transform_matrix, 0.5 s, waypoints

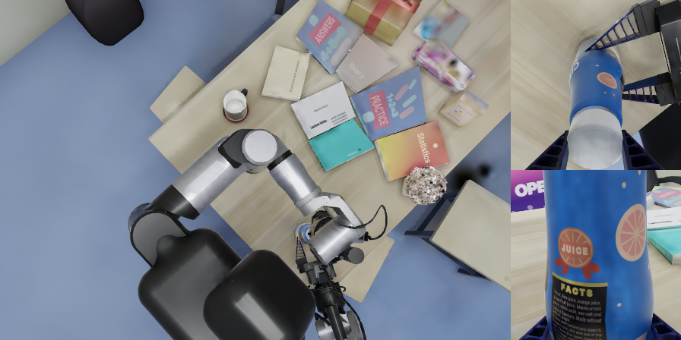R 265 -57 76, 45 89 -11, 89 -45 0, 64. L 268 -54 207, 0 0 -100, -73 -68 0, 39. Camera 154 71 1423, 10 10 -99, 72 -69 0
right matrix: 0.049 0.892 0.450 0.265 0.093 -0.453 0.887 -0.057 0.994 -0.001 -0.105 0.076; gripper: 0.064
left matrix: 0.685 -0.729 -0.001 0.268 -0.729 -0.685 -0.002 -0.054 0.001 0.001 -1.000 0.207; gripper: 0.039

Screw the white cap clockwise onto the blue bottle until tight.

right matrix: 0.047 0.892 0.450 0.265 0.090 -0.452 0.887 -0.056 0.995 -0.001 -0.101 0.078; gripper: 0.060
left matrix: -0.181 -0.984 -0.004 0.265 -0.984 0.181 -0.002 -0.055 0.002 0.003 -1.000 0.206; gripper: 0.000
